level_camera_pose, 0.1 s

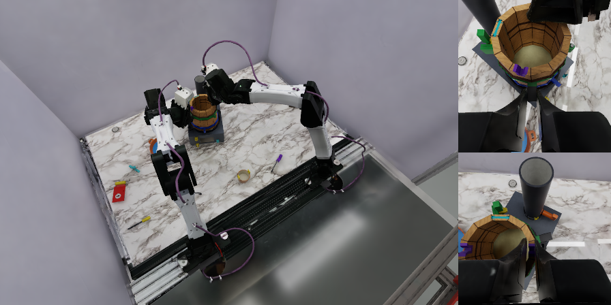R -81 732 755, -49 49 72, 81 -6 59, 13. L -167 761 658, 56 49 67, 77 -1 -64, 15. Camera 940, 0 85 53, 100 0 0
R480683439451549572581494559013 L458690414556549567577499436015

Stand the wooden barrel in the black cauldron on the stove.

R480683439451549572581494559000 L458690415556550567577499436001
